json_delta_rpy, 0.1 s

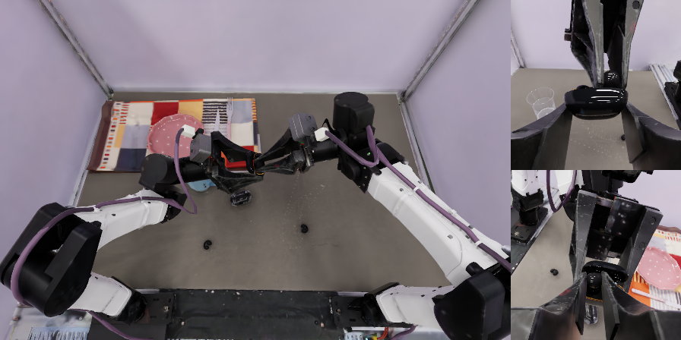R 274 -17 308, -20 98 -7, 96 21 20, 17. L 286 -5 274, 7 -97 23, -100 -7 1, 54. Camera 12 -10 801, 45 1 -89, 1 -100 0

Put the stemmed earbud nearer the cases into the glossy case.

{"right": {"rotation": {"roll": 0.0, "pitch": 0.2, "yaw": 0.1}, "grip": 0.00}, "left": {"position": {"x": 0.5, "y": 0.0, "z": 0.3}, "rotation": {"roll": -0.1, "pitch": 0.0, "yaw": 0.2}, "grip": 0.39}}
